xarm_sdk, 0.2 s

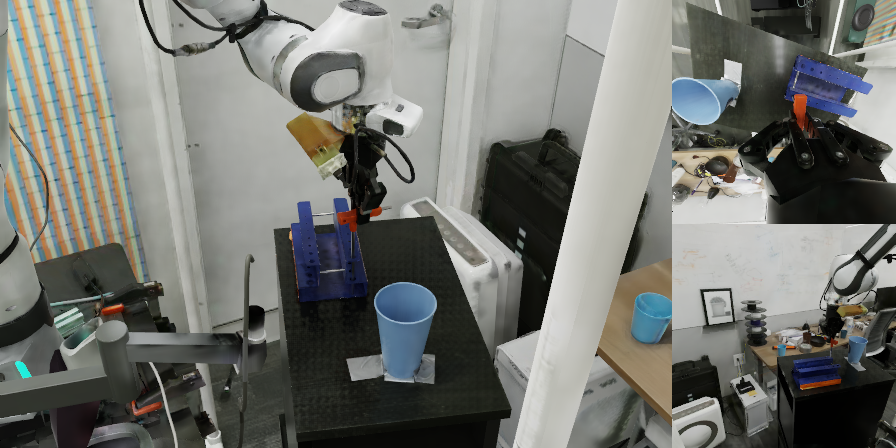R 548 34 167, -1 0 -100, 1 100 0, 18. Camera 113 -890 884, 32 75 -59, 92 -40 -1
arm.set_servo_cartesian([548.0, 34.5, 166.8, 179.9, -0.3, 179.7])
arm.set_gripper_position(173)

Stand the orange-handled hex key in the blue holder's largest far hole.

arm.set_gripper_position(51)
